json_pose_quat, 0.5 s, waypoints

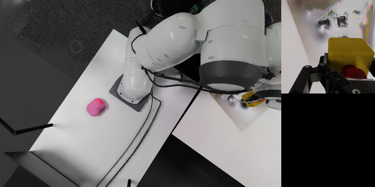R 550 228 104, 18 -8 -98, 48 88 2, 71. Camera 89 -130 954, -4 6 -100, 83 56 0
{"arm": {"position": [0.550, 0.228, 0.104], "rotation": [0.098, 0.249, 0.963, -0.015], "gripper": 0.071}}

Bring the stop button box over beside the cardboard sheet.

{"arm": {"position": [0.621, 0.340, 0.072], "rotation": [0.085, 0.140, 0.986, -0.014], "gripper": 0.031}}
